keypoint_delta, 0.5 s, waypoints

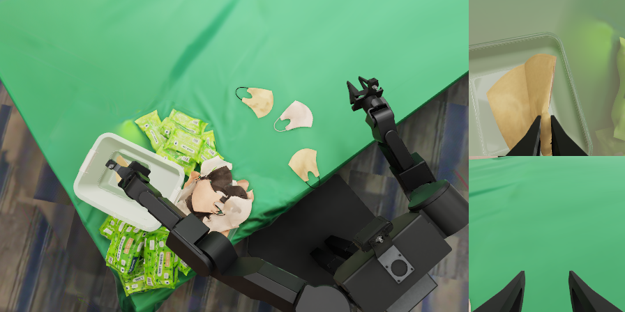R 423 1279 419, -35 38 86, 93 1 38, 41. L -363 1354 119, -35 84 40, 61 -12 79, 8. Camera 1437, 0 99 12, 100 0 0

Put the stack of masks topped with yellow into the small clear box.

R499500499496501499505500502 L505509503499503493509501506
